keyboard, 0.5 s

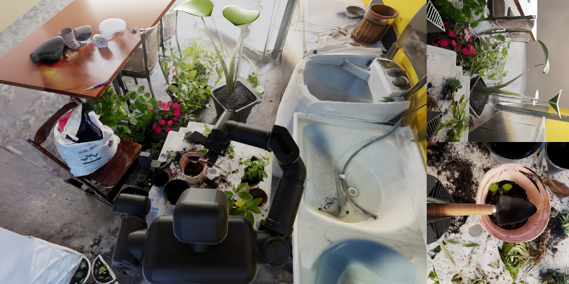R 16 1043 585, -12 99 7, 44 -1 90, 16. L -236 998 628, 17 29 94, 98 0 -17, 94. Camera 1257, 2 82 57, 100 -3 0

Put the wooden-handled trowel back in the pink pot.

R> a5 f25 w11 k2 q4 l6 x16
